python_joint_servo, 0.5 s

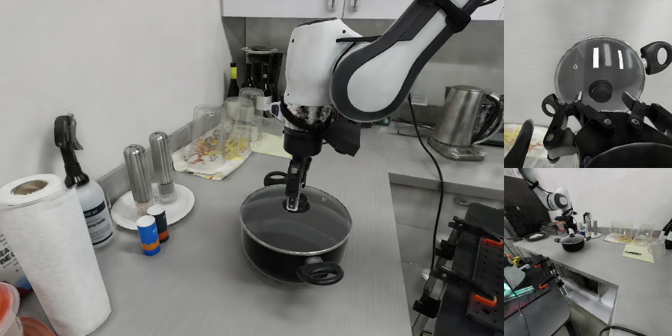R joints 12 14 8 -133 -6 147 4, 491 186 151, 0 1 -100, -35 94 1, 88. Camera 243 642 500, 56 -68 -48, -77 -64 2
arm.servo_j([0.213, 0.242, 0.137, -2.315, -0.097, 2.564, 0.071])
arm.gripper.move(0.088)

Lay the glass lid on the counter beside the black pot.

arm.servo_j([0.215, 0.240, 0.135, -2.317, -0.097, 2.564, 0.071])
arm.gripper.move(0.048)
